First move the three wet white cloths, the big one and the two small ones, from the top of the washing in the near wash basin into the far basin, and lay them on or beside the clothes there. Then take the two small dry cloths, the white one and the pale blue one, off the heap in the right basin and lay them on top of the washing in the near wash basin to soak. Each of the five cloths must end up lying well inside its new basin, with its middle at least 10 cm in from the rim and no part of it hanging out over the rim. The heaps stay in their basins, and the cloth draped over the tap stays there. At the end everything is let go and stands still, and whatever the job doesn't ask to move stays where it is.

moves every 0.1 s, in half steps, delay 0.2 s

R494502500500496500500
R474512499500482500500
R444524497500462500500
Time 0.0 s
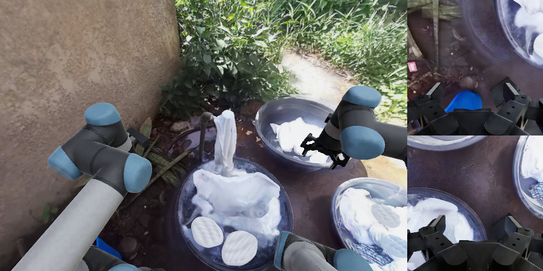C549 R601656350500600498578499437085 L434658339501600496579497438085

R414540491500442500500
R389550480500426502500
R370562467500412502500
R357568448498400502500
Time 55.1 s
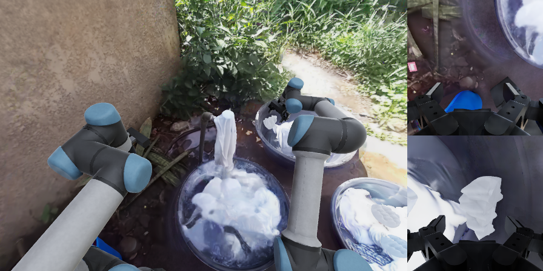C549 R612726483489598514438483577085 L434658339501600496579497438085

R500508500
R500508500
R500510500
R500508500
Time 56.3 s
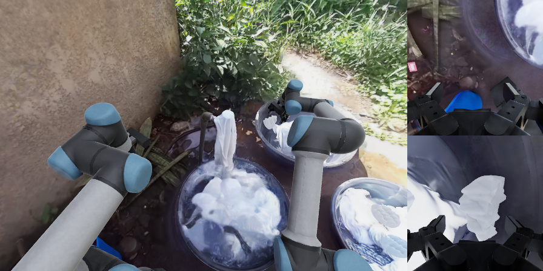C549 R613729483489598513438483577085 L434658339501600496579497438085

R500506500
R500508498
R500508498
R500508498
R500508498
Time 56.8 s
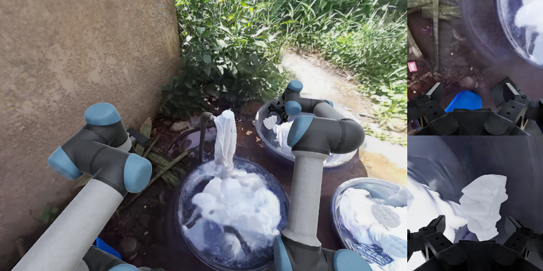C549 R613730483489598514438482577085 L434658339501600496579497438085

R500508498
R500508496
R500508496
R500508496
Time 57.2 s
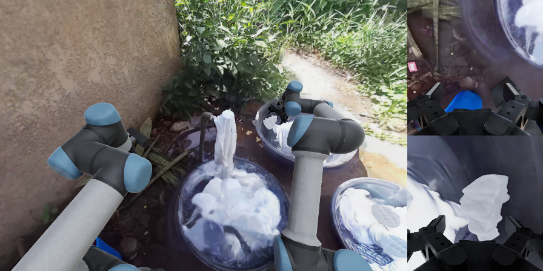C549 R613731483489598514438482577085 L434658339501600496579497438085

R500506498
R500508498
R502508498
R502508496
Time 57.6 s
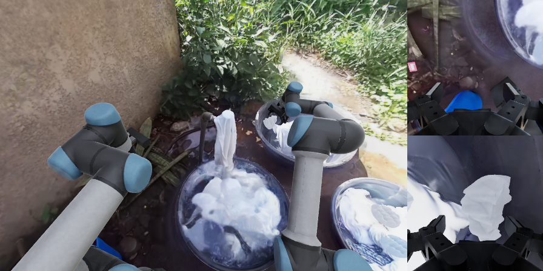C549 R613731483489598514438482577085 L434658339501600496579497438085

R500508496
R500508496
R500508498
R500508496
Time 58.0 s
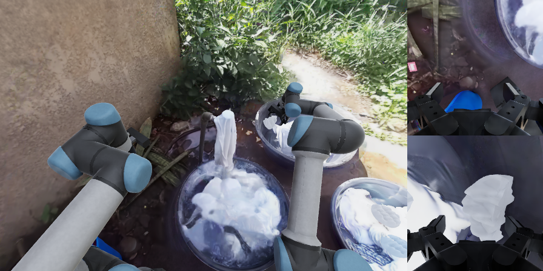C549 R614732482489598514438482577085 L434658339501600496579497438085

R500508496
R500508496
R500506498
R500508498
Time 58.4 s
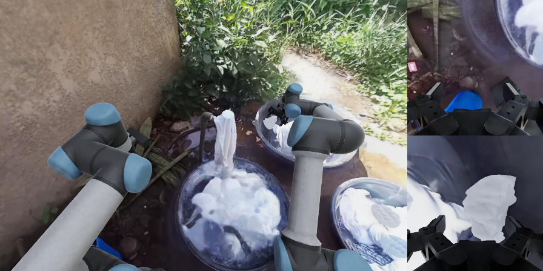C549 R614733482489598514438482577085 L434658339501600496579497438085

R500510496
R502510496
R502510496
R502510496
